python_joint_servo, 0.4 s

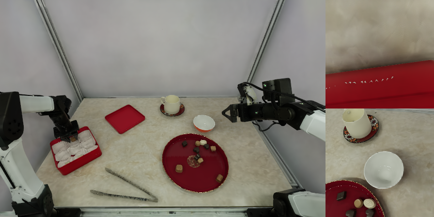R joints 11 63 54 -30 -14 2, 323 -293 237, 69 37 -62, 34 -92 -17, 90. L joints 8 106 69 -47 -2 -22, 344 460 41, 9 5 -99, 51 -86 1, 26. Camera -166 0 666, 77 0 -64, 0 -100 -1
right.servo_j([0.193, 1.103, 0.945, -0.524, -0.237, 0.037])
right.gripper.move(0.090)
left.servo_j([0.148, 1.857, 1.203, -0.815, -0.028, -0.380])
left.gripper.move(0.026)

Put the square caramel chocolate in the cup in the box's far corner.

left.servo_j([0.145, 1.858, 1.169, -0.808, -0.023, -0.383])
left.gripper.move(0.038)
